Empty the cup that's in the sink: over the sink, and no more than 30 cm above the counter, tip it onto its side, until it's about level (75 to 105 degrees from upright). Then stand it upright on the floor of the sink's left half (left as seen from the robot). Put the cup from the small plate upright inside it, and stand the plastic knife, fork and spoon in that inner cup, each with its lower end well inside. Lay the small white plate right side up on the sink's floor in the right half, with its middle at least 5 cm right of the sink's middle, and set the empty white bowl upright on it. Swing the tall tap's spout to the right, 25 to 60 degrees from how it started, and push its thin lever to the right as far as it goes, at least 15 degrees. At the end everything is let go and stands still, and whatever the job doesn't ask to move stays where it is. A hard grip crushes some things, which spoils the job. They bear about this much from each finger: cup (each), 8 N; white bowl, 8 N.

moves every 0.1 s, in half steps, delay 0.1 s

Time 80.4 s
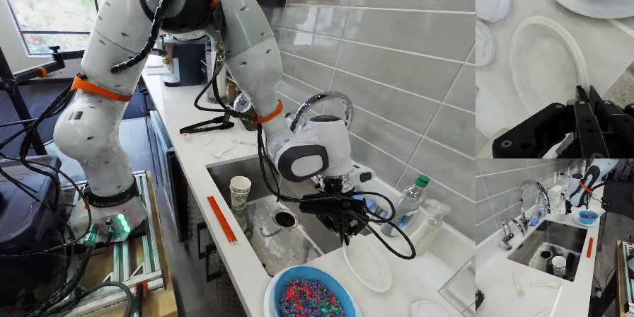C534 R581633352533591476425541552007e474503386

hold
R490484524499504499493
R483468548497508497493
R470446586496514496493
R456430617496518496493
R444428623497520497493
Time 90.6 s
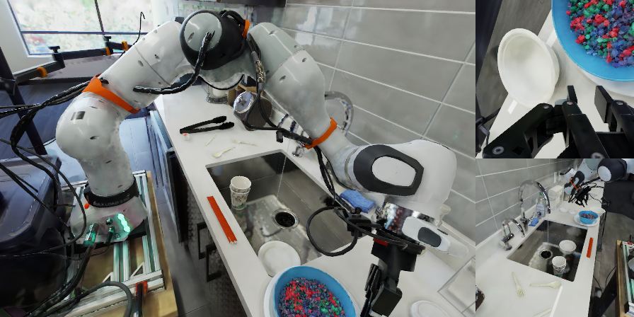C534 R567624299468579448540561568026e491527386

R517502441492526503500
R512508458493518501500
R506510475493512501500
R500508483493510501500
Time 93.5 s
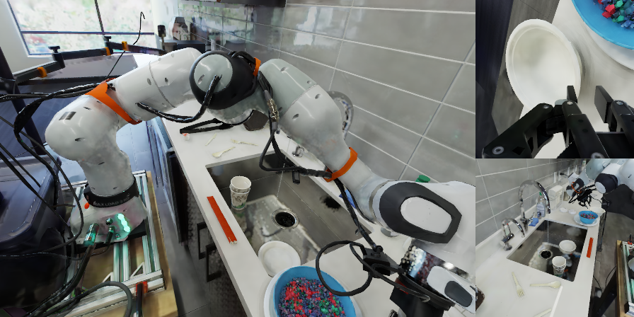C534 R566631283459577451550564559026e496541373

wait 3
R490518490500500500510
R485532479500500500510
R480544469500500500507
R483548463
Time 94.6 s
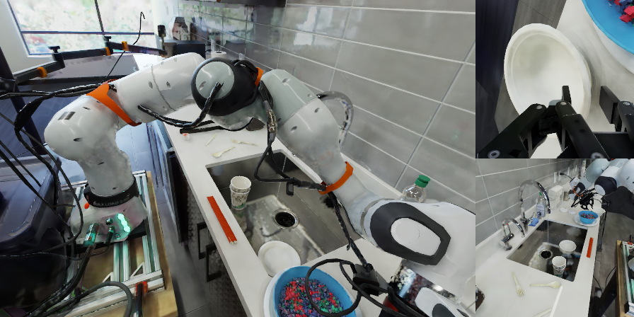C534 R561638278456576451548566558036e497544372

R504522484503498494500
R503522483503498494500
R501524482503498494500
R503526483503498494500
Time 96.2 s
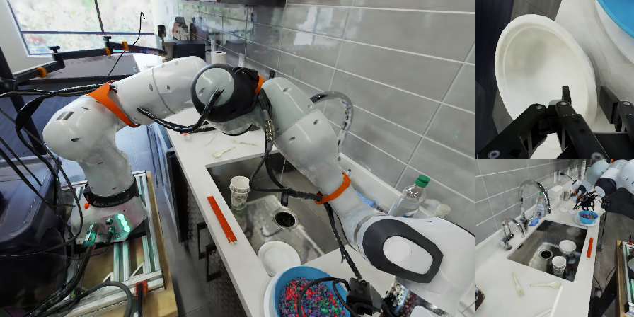C534 R560644274459576451549565558036e497546370

R503496503
R503496503
R503496503
R501496501
hold
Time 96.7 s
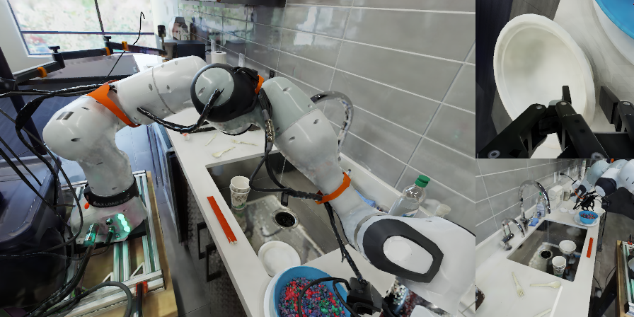C534 R560644274459577451549564559036e497546370

hold
hold
hold
hold
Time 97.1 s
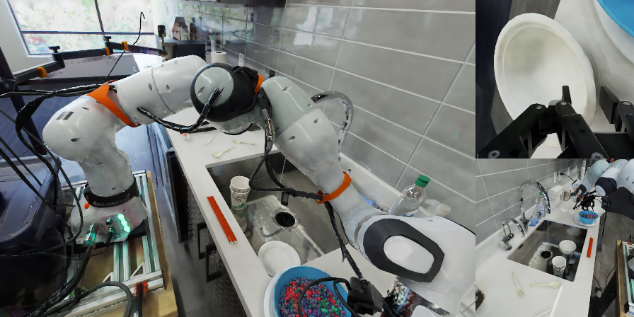C534 R560643274459577451549564559036e497545370

hold
R499500501500502500477
R499500501500502500477
R499500501500502500480
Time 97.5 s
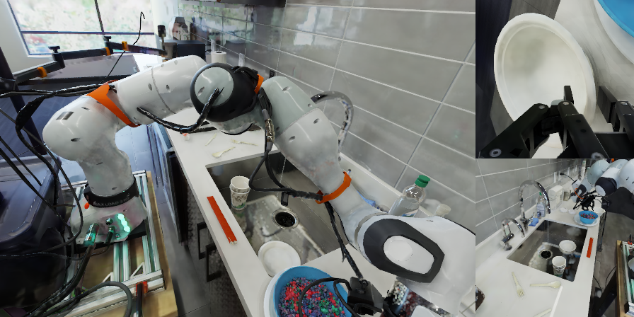C534 R560643274459577451549564559028e497545370

R499500501500502500489
hold
hold
hold
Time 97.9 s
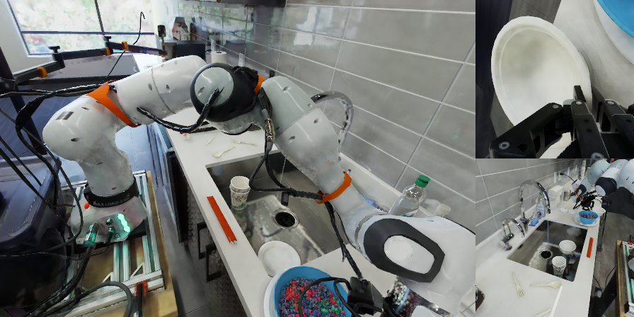C534 R560643274459577451549564559012e497545370

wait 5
R500500500497500500500
R499500499494500503500
R499500499491500506500
R499500496490500507500
R499498493487500510500
R497498489483498511500
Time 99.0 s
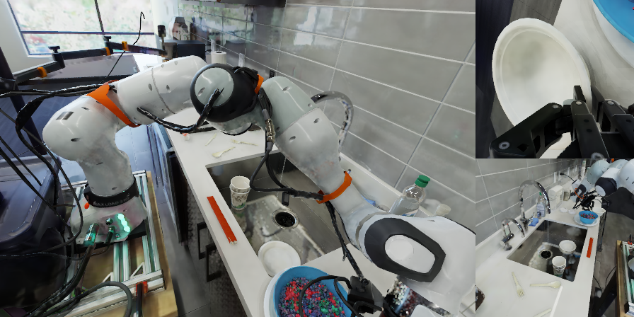C534 R559643275458577452549564559012e497546370

R496492484482498510500
R494486480480496511500
R493472476482496510500
R492460475482496510500
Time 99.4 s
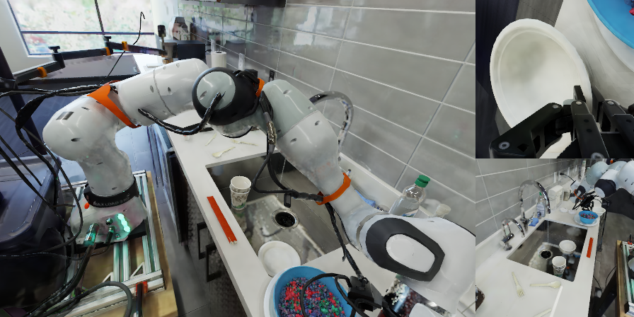C534 R559643275455574450548567557012e497547370

R501442487484498507500
R508428500487498507500
R518418513489498506500
R520412520490496504500
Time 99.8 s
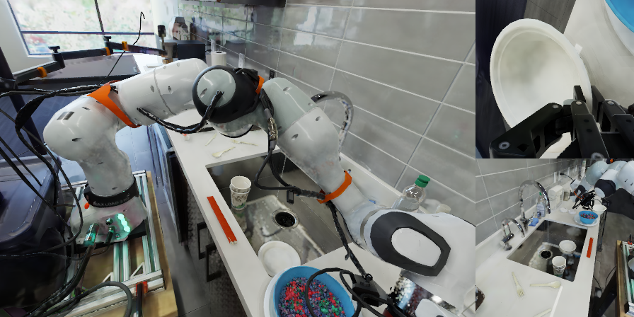C534 R559638274454572448547569555012e497547371

R514430514490496504500
R503452506491496506500
R496472496491496506500
R493484490491496506500
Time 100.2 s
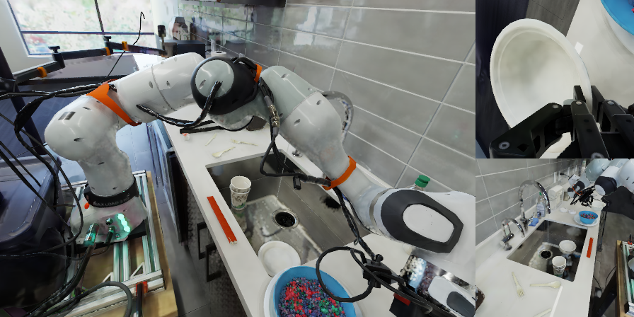C534 R563630278454572448547569555012e497544372

R493486490491496506500
R493486490491496506500
R493490493493498504500
R493494496496498504500
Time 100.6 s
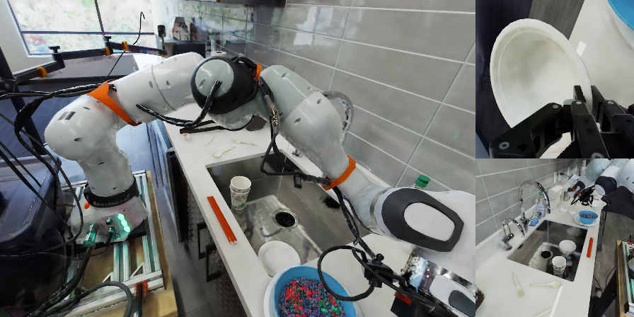C534 R562629277454571446545571554012e497543372

R494498500
hold
hold
hold
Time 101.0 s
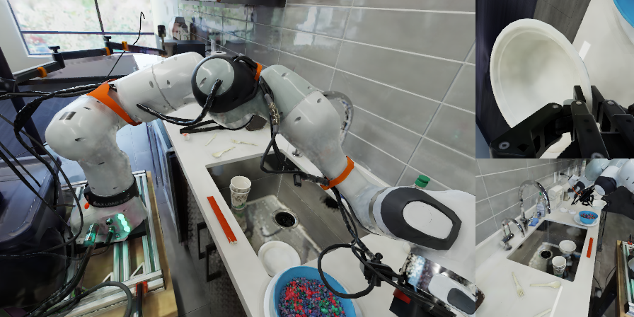C534 R562628277453569445544572553012e497543373

hold
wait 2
R504472504501494499500
R506442511501490499500
R508434540503484497500
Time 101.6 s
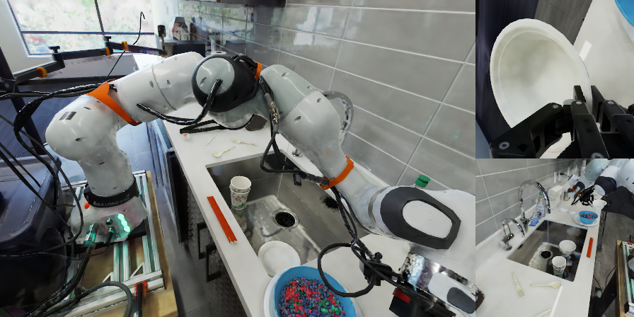C534 R561627276453568444543573553012e497542374

R512436569507480499500
R511446593510480499500
R504466578508484500500
R502478576508484500500
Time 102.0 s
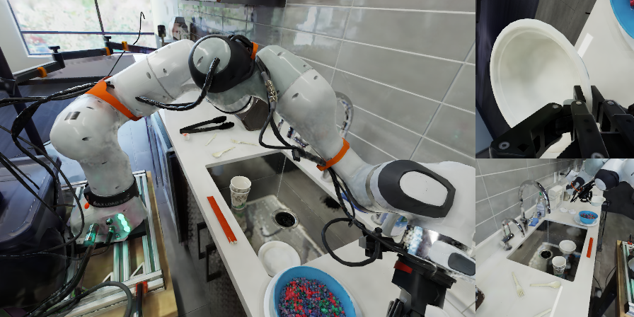C534 R564618284458568440540573555012e495535381

R502486576508484500500
R507486583507482499500
R507488569507486499500
R508484576507486499500
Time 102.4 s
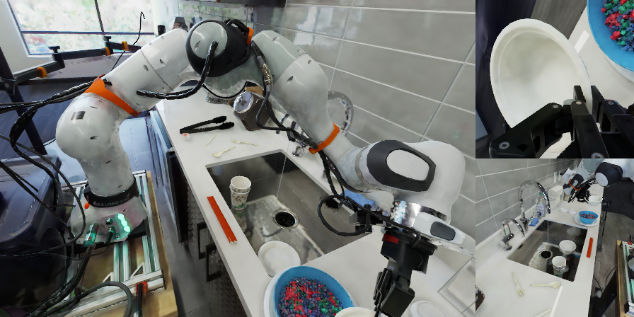C534 R566616296461568439535573559012e492529388

R510484581507486496500
R512482586507484496500
R510484572506488494500
R507484578506488494500
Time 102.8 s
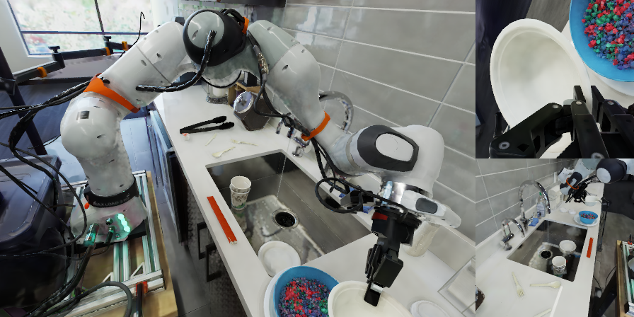C534 R567614306464569437531572562012e489526393

R507486581506486494500
R508486591506484494500
R507488575506488494500
R501490581509486494500
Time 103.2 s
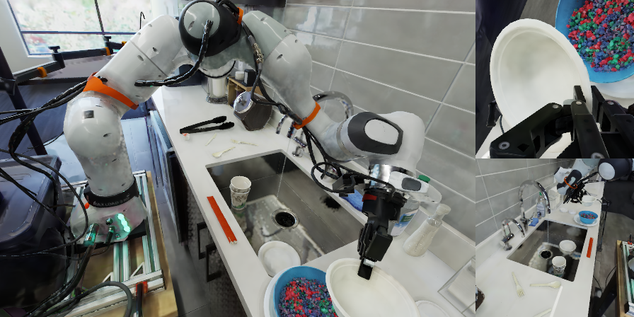C534 R568612319469569435526572564012e485521399

R498492583509482494500
R497494593509480494500
R495494581509484494500
R488496585509482494500
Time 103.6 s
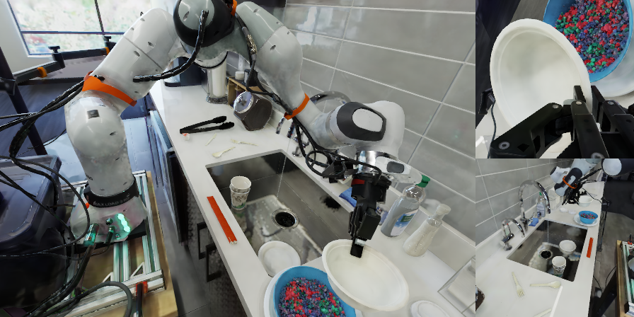C534 R569612330474570434520571567012e481517404

R485498585510478493500
R481500592510474493500
R481500578510480493500
R474502582511478494500
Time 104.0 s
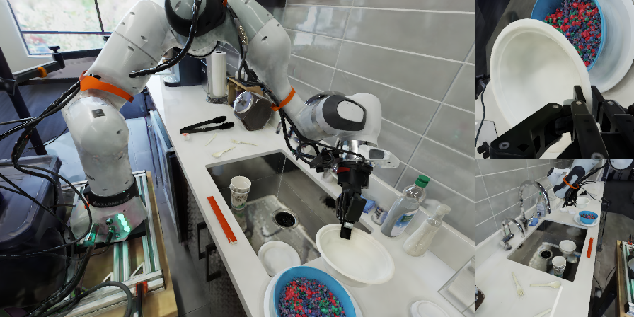C534 R567612342482571432513570570012e475512408

R470502583511476494500
R466504588511472494500
R470502575511476494500
R463506576513474493500
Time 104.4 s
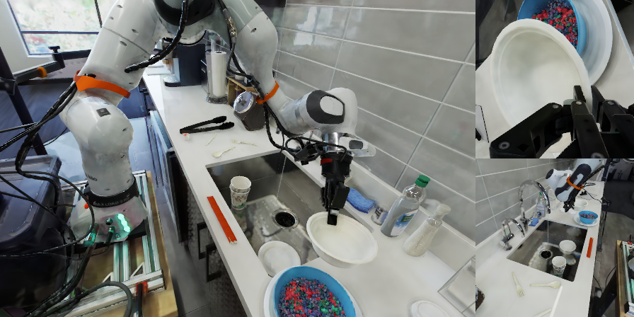C534 R563614353490572431504569572012e468506410

R459508575514472494500
R453510580514468494500
R462504563514478494500
R457504565514476494500
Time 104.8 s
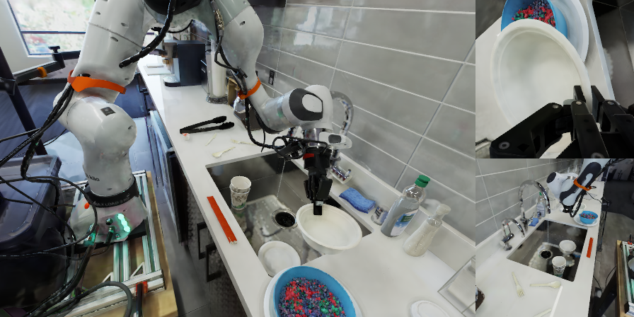C534 R558617363500574432493567573012e461500409

R457506565514474494500
R453510572513468493500
R449520576514468494500
R447528578514470494500
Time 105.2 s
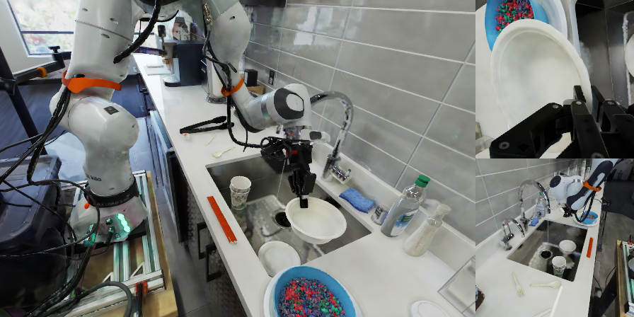C534 R551620372510576435481565573012e455495407

R450534575514470494500
R466522554511480494500
R474534545510484496500
R483544540510486496500
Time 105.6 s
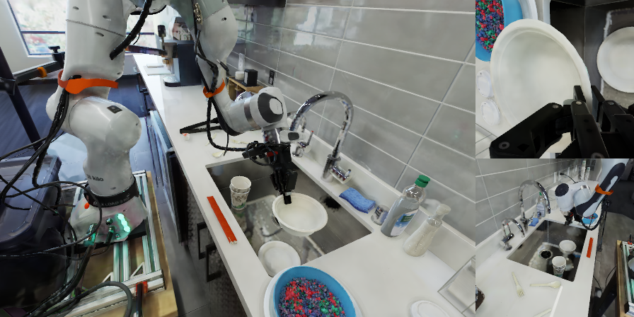C534 R544627381519577440471563572012e451492406

R484558541510484496500
R494548531506488494500
R501560521503492494500
R511570517503496494500
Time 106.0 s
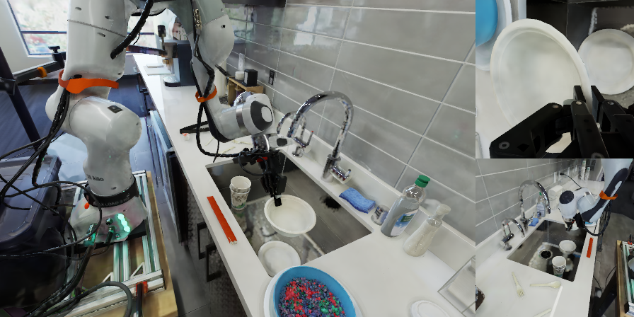C534 R538636387524580445464560571012e451494409

R514584514503496494500
R520570509
R524576502
R531580500500502494500
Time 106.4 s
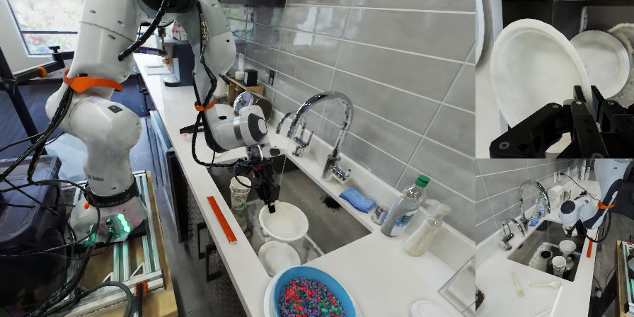C534 R535647389525581447462559571012e455500417

R538590502501502493500
R540574500501502493500
R540580500500502494500
R540586503500502494500
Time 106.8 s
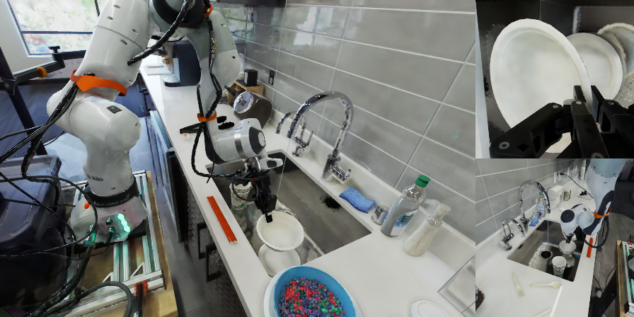C534 R534658389525581446462559571012e460509424

R538594504501502493500
R538582504501502493500
R537576503503502494500
R537568503
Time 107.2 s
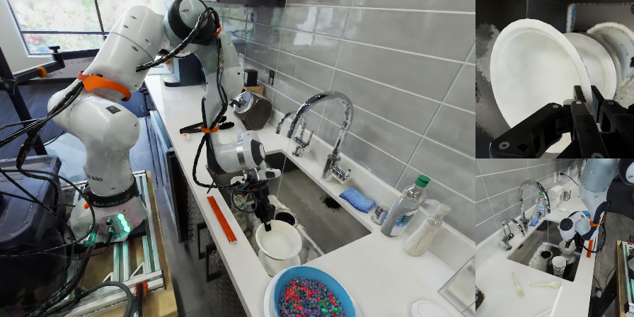C534 R535668389526580446462560570012e464518430

R537560506503502494500
R534554506503504494500
R532544507504504496500
R530538507504504496500
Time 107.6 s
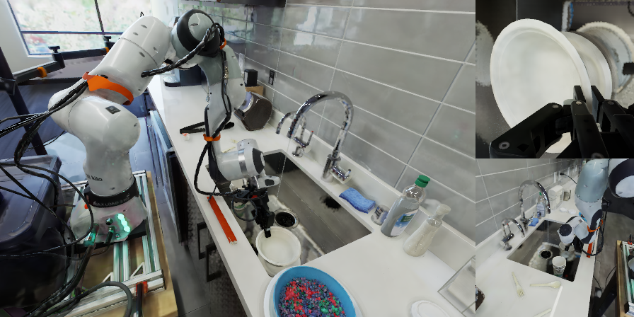C534 R535677389527579445462561570012e467526434

R530534507504504496500
R528530506504504496500
R527526507504504496500
R524526507506504497500
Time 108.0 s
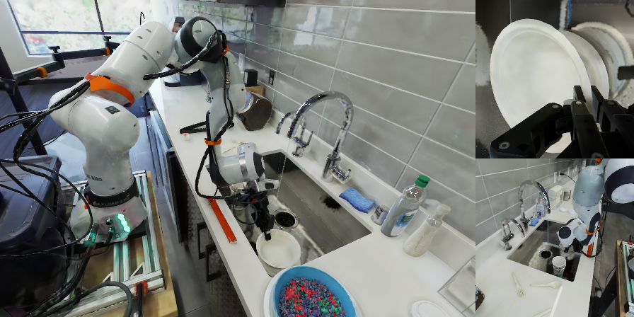C534 R536680389527579445461561569012e468530435

R524526507506504497500
R524526507506506497500
R525522506506506497500
R524518507504506496500
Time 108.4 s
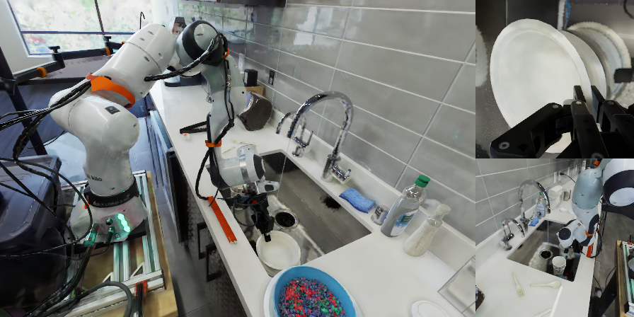C534 R536682389527579445461561569012e469532435

R524514507504506496500
R524512507504506496500
R523510509504506496500
R521510507506506497500
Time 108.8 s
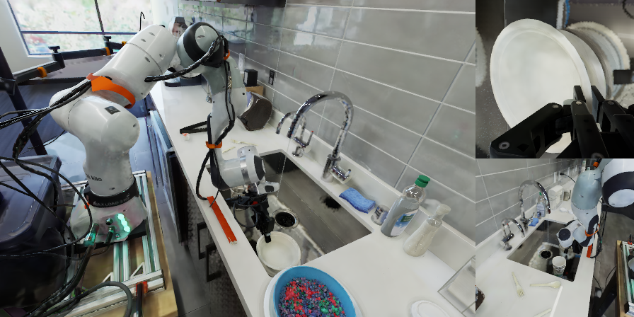C534 R537683389527579445461561569012e470533435

R518510504506504497500
R513508501
R507504499
hold
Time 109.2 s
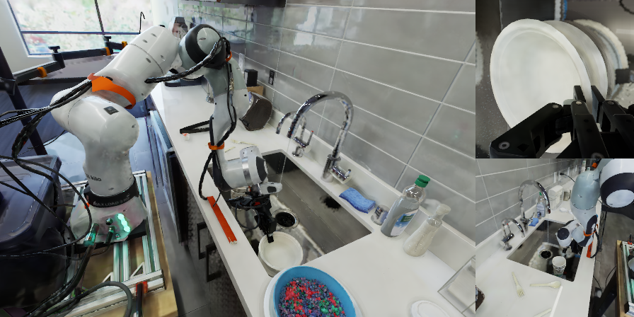C534 R539684389527580446464560571012e471534434

hold
R497498503
R497498503
hold
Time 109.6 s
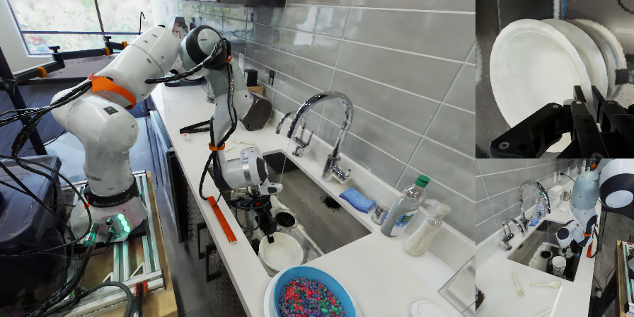C534 R539685389527580447464560572012e471534434

hold
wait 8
R497498497
R499498496
R499498496499500499520
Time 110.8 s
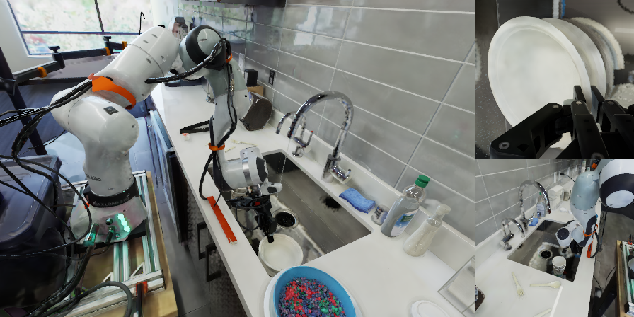C534 R539685390527580447464560572012e471534434

R499496496499500499520
R500496497499500499516
R501498499500500500508
hold
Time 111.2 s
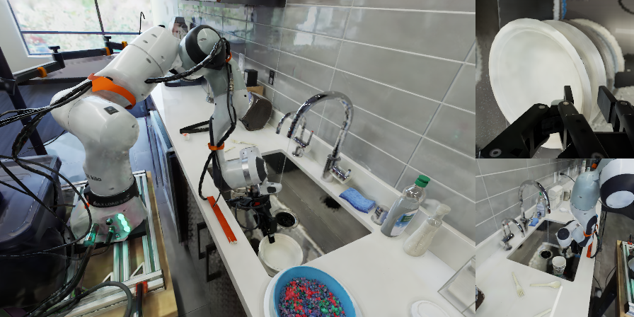C534 R539684390527580447463560571032e471534435

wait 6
R493478516
R486454531
R473428555503498500500
R461406572504498501500
R450396595513492507500
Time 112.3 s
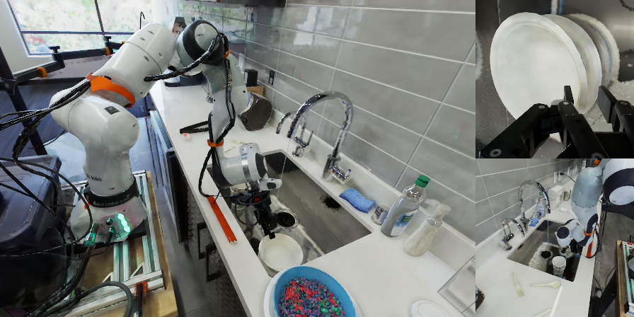C534 R539681394528581448464559572032e469530434

R443396610521486510500
R444408606524484513500
R447420595524484513500
R452430587524484513500
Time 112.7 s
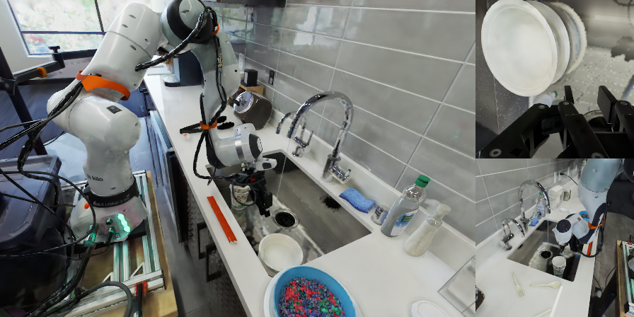C534 R534668410530586459458551575032e462515430

R463450559517488509500
R464454558518488510500
R466456562520488509500
R464452575524486510500
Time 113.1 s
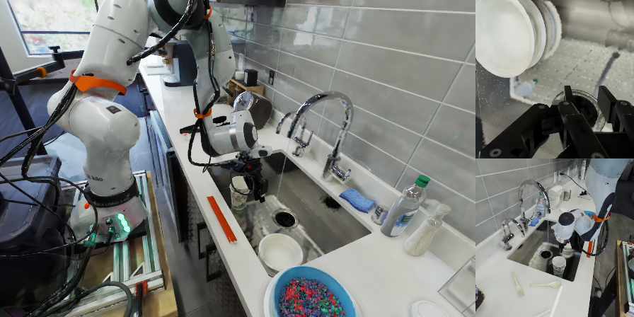C534 R529661420529591469451542577032e458506423

R473458558518488507500
R470454558518488507500
R464452561518488507500
R457450571521486507500
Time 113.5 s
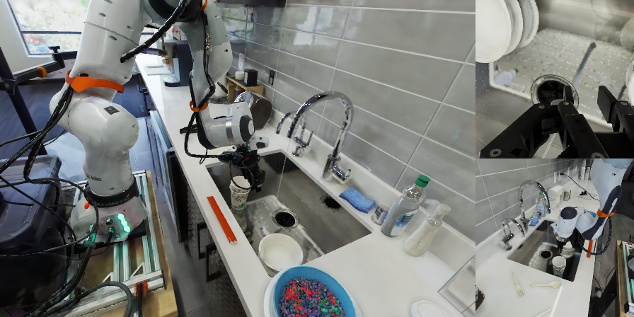C534 R526656430527594480446533578032e456501417

R464458555516490504500
R460456554516490504500
R454456556514490506500
R449452565517488506500
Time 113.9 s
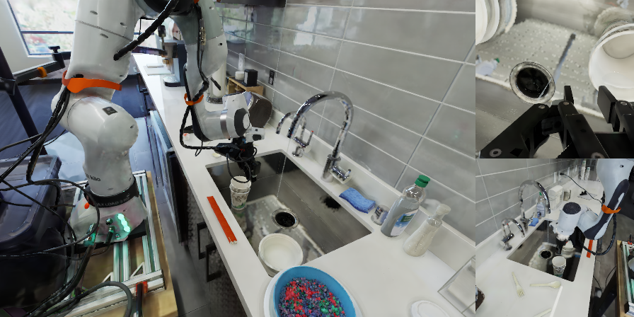C534 R521651440526596489442525577032e453496413

R459460549514490506500
R455458548513490504500
R450458546513490504500
R440454556513490504500
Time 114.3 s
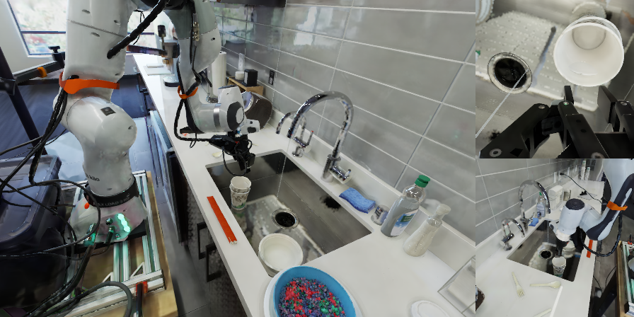C534 R514646448524597497438518576032e449493409

R452462542511492503500
R449462542511492503500
R443460542508494503500
R436458549511492503500
